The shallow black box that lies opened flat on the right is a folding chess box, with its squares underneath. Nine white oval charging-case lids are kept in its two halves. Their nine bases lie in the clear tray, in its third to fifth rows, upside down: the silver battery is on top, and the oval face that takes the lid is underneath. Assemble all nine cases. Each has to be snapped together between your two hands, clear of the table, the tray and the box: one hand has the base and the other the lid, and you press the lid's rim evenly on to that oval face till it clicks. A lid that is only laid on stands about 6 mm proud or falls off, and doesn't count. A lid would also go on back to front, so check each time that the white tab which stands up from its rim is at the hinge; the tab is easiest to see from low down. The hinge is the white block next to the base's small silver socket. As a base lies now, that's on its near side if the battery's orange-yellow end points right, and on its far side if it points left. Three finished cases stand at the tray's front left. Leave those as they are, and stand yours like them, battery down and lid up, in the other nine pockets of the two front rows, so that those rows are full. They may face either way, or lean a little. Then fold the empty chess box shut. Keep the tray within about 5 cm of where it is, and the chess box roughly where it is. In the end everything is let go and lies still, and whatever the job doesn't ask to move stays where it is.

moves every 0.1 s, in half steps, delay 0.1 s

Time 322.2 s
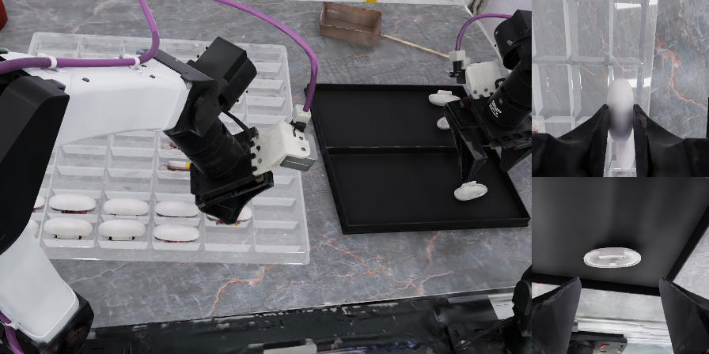C550 R613667397499599514593496537076 L516664365556583504509499400023

L501500494
L501500494
L501498494
L501500494
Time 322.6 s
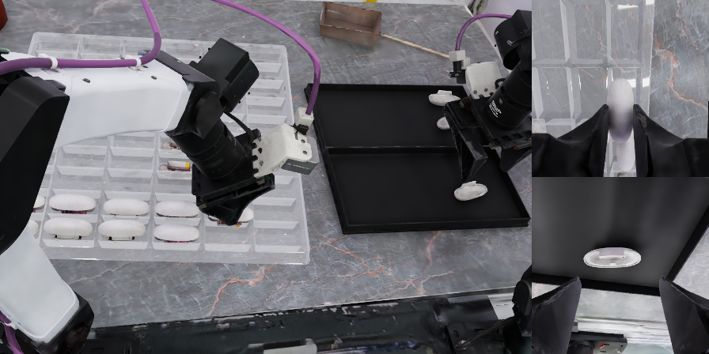C550 R613667397499599514593496537076 L517664365556583504507499400023

L501500494
L501498496
hold
hold
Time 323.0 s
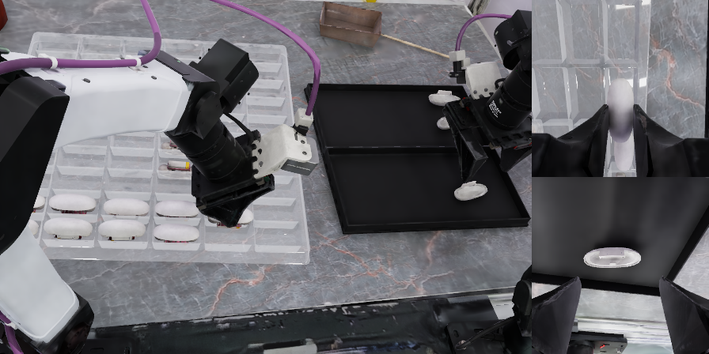C550 R613667397499599514593496537076 L517664364556583502507498400023

hold
hold
hold
L502498502
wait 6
R495504505498500500500 L502516500
R492508509496500499500 L504534499
R492514509494500499500 L504544499
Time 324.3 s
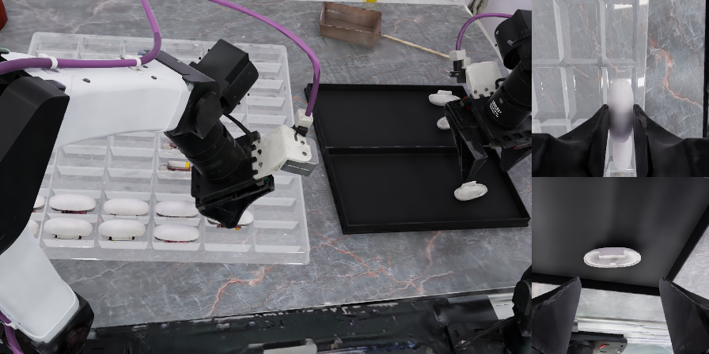C550 R613666397499599514593496537076 L516664364556583502507497400023

R494518507492500500500 L501554496
R497526503488502499500 L498552498
R499528504488502499500 L500544502
R500530502486502499500 L500532502
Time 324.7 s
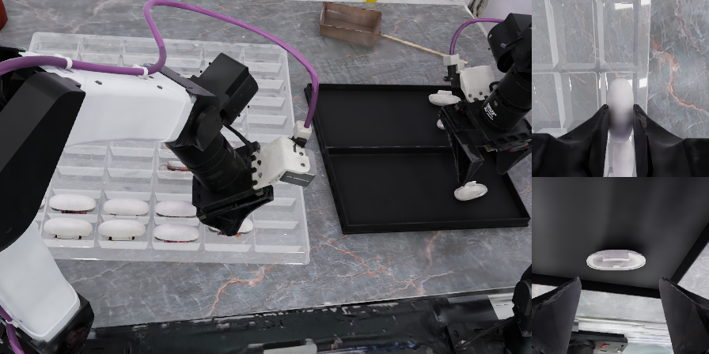C550 R612669397499599510592497538076 L517669364556583502506498400023

R500532500486502499500 L500524500
R500524502488502499500 L498518498
R500524502490502500500 L495518495
R500522502490502498500 L493518492
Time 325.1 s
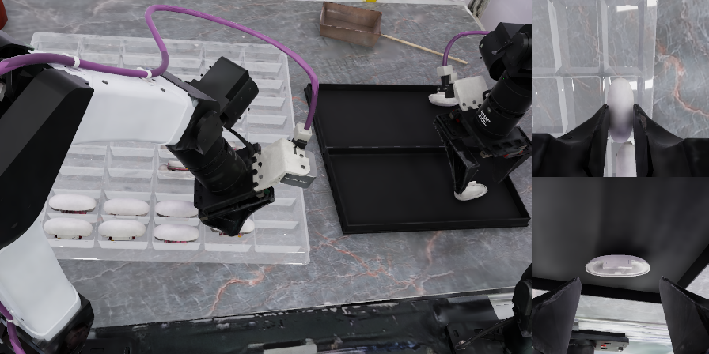C550 R612672395500600504592498538076 L518670365557582503506499400023

R500524502490502498500 L493518492
R500522502490502498500 L493516492
R500522500490502500500 L497512497
R498522500490502500500 L498506500
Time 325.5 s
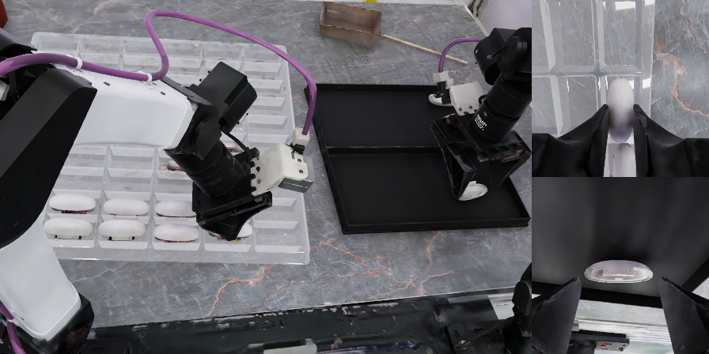C550 R612675395500600501592499538076 L517672364556583502506498400023

R498522500488502499500
R500518500490502500500
R500512502492502498500
R499506504
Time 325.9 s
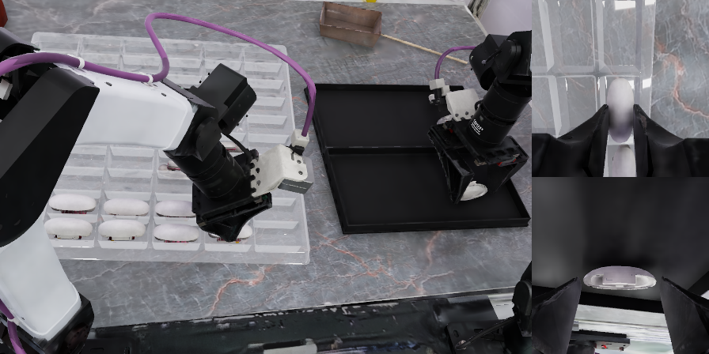C550 R612677394501600497592501538076 L517673364556583502507498400023

R499504506
R499504506
R499504506
R499502506
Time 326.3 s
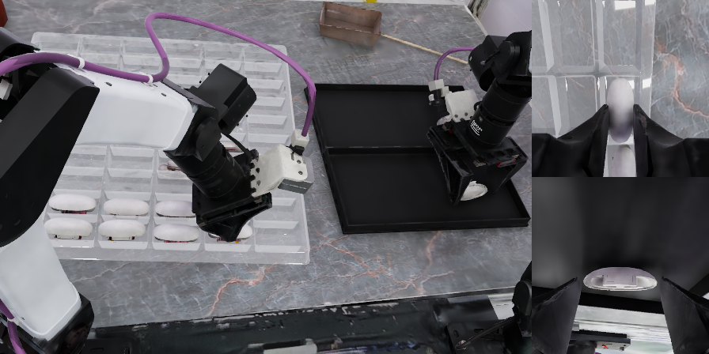C550 R612678394501600496593501538076 L517673364556583502507498400023

R499498506
R500496502
hold
R501498496
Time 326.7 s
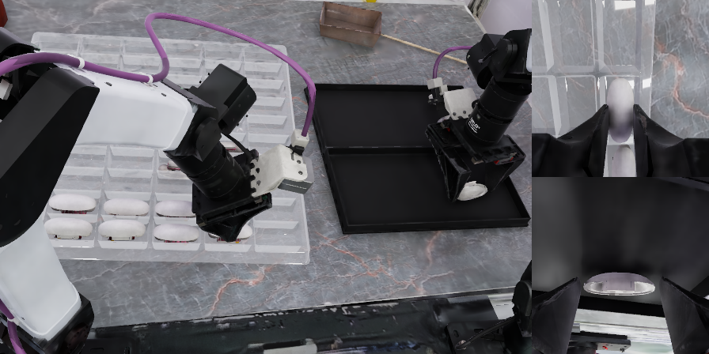C550 R612678395501600496593501537076 L517673364556583502507498400023

R501500496
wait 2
L500504500
L500508500
R500500498500500500473 L500508500500500500514
R500500498500500500473 L502506502502500500505
R500500498500500500480 L503502503
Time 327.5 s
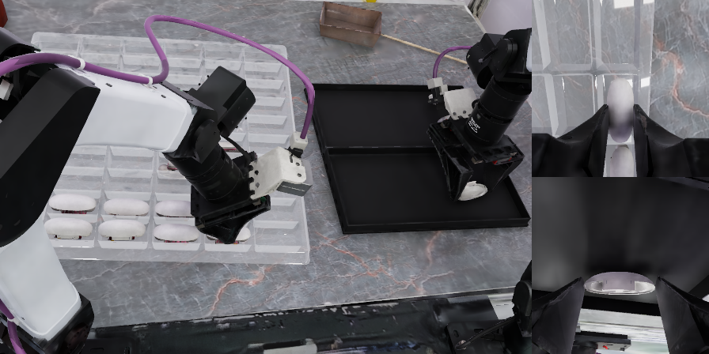C550 R612678395501600496593501537064 L517673364556583502507498400027

R500500498500500500491
R500500498500500500491
R500500498500500500491
hold
R500484500 L503492503
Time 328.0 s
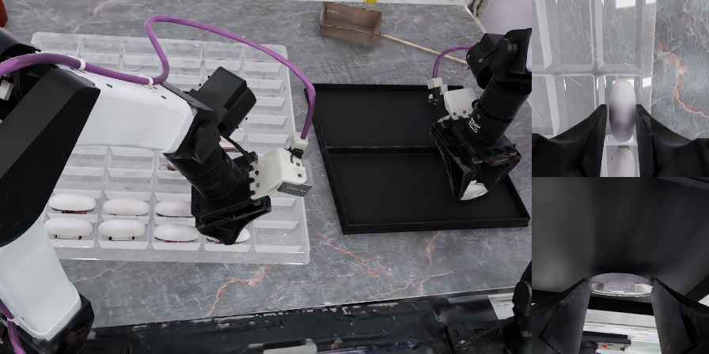C550 R612678395501600496593501537058 L517674364556583502507498400028

R500468498 L503482505
R500460500502498502490 L501462504
R499456506505498505490 L501442504
R494452507510494508490 L503432507498498498500
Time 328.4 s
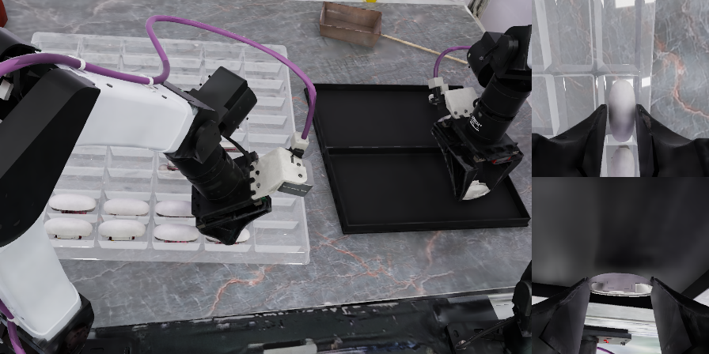C550 R612676394501600494593501537058 L517673364555583502507498400028

R489448506512492513490 L503428507
R476444507516486520490 L499434512493488486505
R463442508519482527490 L499440516484480478505
R447448509521478533490 L501444523476472468505
